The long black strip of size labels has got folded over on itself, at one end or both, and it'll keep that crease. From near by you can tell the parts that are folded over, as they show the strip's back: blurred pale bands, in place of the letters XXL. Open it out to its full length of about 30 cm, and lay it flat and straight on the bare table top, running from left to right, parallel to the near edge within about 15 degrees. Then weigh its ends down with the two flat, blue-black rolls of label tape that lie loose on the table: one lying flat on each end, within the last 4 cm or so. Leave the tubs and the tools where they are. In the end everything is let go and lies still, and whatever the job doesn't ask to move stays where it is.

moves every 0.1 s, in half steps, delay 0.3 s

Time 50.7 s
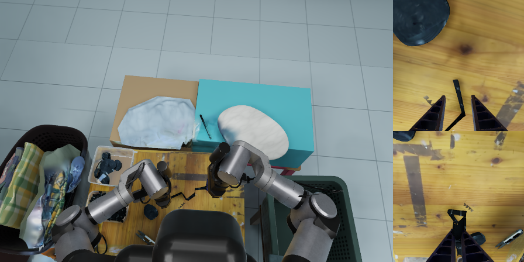C564 R509778326479598499503499400009e581717291 L469809325505600501476500597030e411736284

R494494504
hold
hold
hold
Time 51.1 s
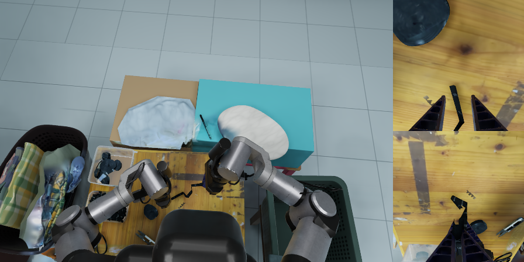C564 R506774328476597499503500400009e580716292 L469809325505600501476500597030e411736284

hold
hold
hold
hold
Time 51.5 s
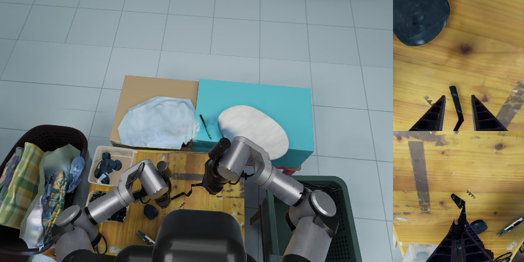C564 R506774328476597499503500400009e580716293 L469809325505600501476500597030e411736284

hold
hold
hold
hold
